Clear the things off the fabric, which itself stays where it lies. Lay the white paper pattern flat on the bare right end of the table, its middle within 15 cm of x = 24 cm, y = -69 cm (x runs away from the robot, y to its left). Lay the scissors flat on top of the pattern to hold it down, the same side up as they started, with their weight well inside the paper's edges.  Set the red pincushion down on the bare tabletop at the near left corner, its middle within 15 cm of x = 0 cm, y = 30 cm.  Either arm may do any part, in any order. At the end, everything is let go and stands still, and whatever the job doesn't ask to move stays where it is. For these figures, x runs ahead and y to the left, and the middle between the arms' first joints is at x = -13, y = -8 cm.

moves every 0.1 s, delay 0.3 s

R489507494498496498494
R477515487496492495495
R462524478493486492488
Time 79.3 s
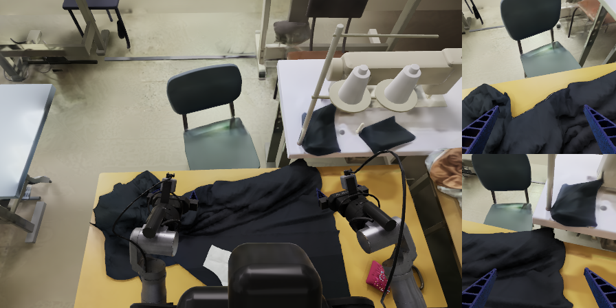C561 R588764366476556579596500529103e620739251 L454767363510557581599502486103e445764257

R452530473491482491490
R447532470491481490484
R447532470491481490489
R446532469491481490484
R446532470491481490489
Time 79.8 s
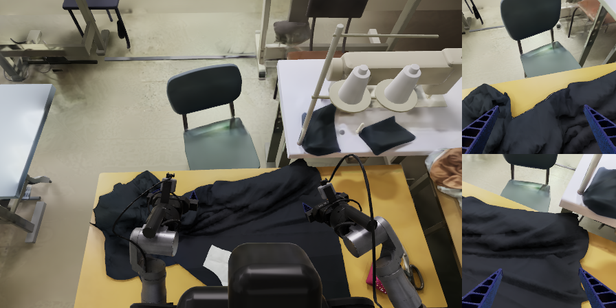C561 R569776355467569564585492551086e619739256 L454767363510557581599502486103e445764257

R445532469490480491485
R447533470490480490489
R448534470491481490484
R447533470491481490489
R449533470490481490485
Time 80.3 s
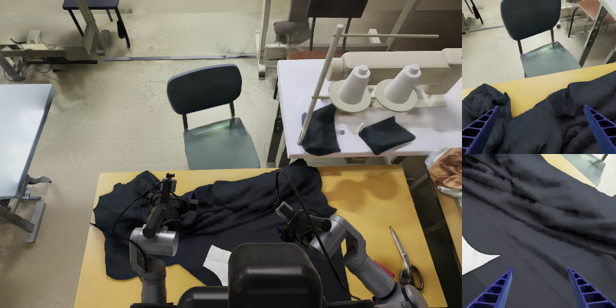C561 R542794339464585539561490579062e610744269 L454767363510557581599502486103e445764257

R449533471491481490489
R452534472491482490485
R454535472491482490490
R470531484495489493493
R485526493498495496500e482499509
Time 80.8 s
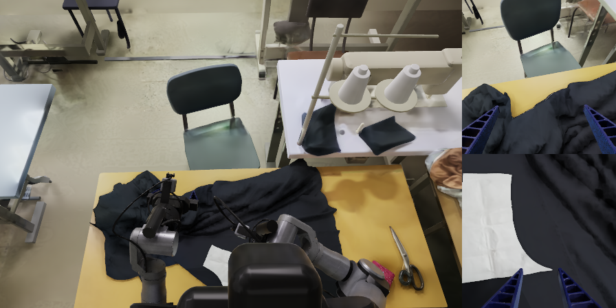C561 R515811323471595512529497596038e591751284 L454767363510557581599502486103e445764257

R496515498e495497506
R498504500
hold
hold
hold
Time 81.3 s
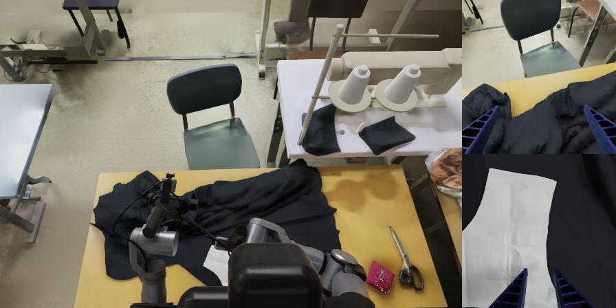C561 R507821318476597505519500598032e578752289 L454767363510557581599502486103e445764257

R499503500
R499506501
R499507501500501500500
R500505501
R500505500
R499506501
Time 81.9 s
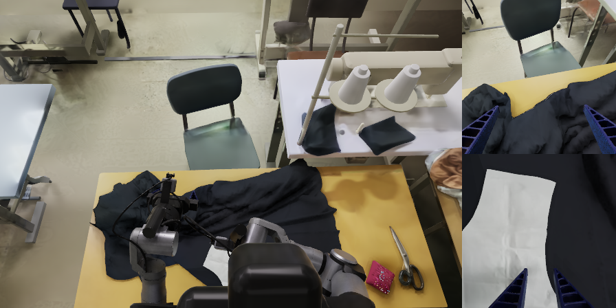C561 R506822319476597505519500598032e578752289 L454767363510557581599502486103e445764257

R499507501
R500505501e501497505
R500505500e502497505
R501506502
R501505501
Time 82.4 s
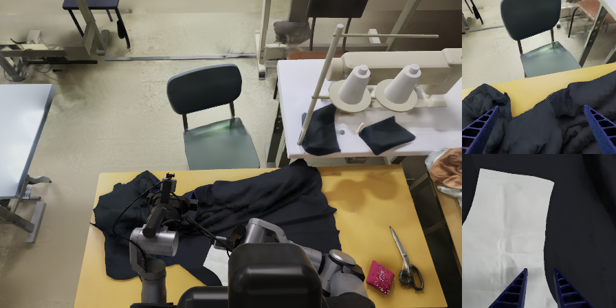C561 R505825319476597504520500598032e577752289 L454767363510557581599502486103e445764257

R501505500
R500506500
R501507500
R500500500
R500500500
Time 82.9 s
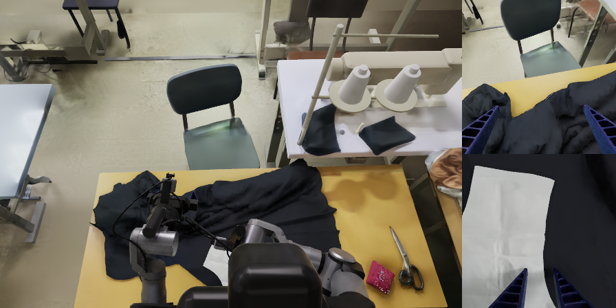C561 R505827319476597505520500598032e577751290 L454767363510557581599502486103e445764257

R501500500
hold
R501500500500500500468
R501500500500500500467
R502501501501500500481
